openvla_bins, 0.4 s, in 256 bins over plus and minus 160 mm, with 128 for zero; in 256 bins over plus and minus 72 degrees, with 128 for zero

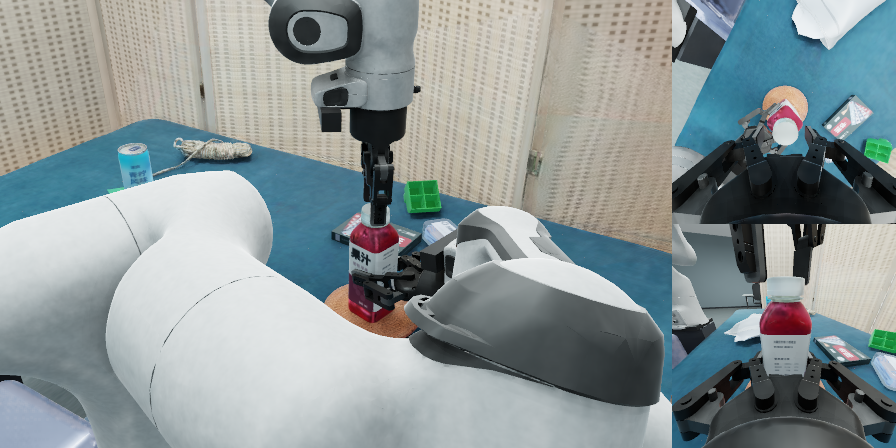R 59 68 931, -69 -17 70, 71 -35 61, 55. L 55 -28 877, 0 86 51, -9 -51 86, 62. Camera 622, 0 -86 -51

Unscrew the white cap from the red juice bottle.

128 129 129 128 128 128 44 128 131 129 128 128 128 187
